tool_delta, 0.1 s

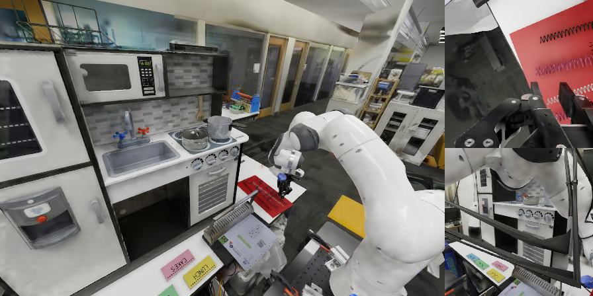R 427 792 853, -10 97 -20, -21 18 96, 27. Camera 907, 3 48 88, 100 -6 0

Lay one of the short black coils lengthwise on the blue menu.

R485548497496503479501
